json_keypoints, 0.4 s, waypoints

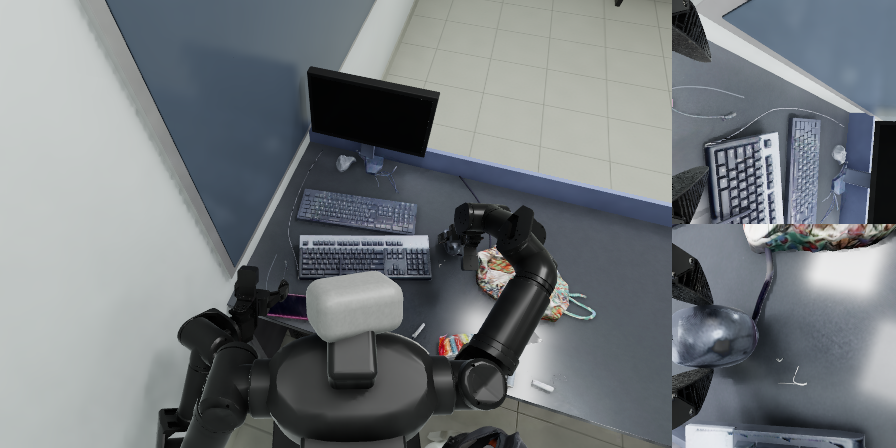R 578 -385 44, 35 -2 -94, 3 100 -1, 57. L 380 234 184, 81 -12 -58, -14 -99 0, 92. Camera -163 20 1302, 55 0 -84, -1 -100 -1
{"right": {"points": [536.1, -382.8, 156.1, 576.3, -423.5, 43.7, 578.8, -346.1, 43.3]}, "left": {"points": [283.4, 248.0, 253.4, 372.3, 178.2, 184.3, 388.5, 289.4, 184.1]}}

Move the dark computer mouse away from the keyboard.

{"right": {"points": [548.9, -372.7, 154.7, 585.8, -408.6, 42.2, 593.4, -348.8, 41.8]}}
